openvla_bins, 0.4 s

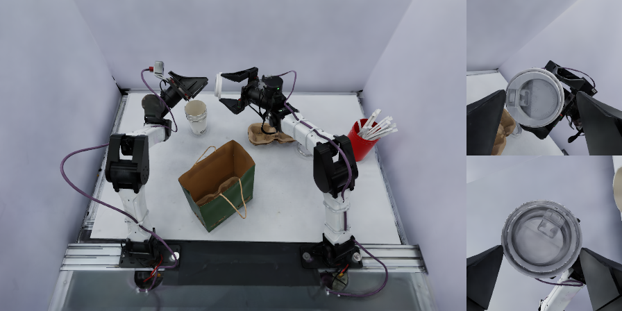R -30 -235 929, -80 -46 38, -10 73 68, 91. L -104 -255 916, 71 -71 0, 12 12 -99, 86. Camera 965, -1 -52 -86

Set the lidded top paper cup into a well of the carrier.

128 128 128 127 128 128 239 129 128 128 128 128 129 237
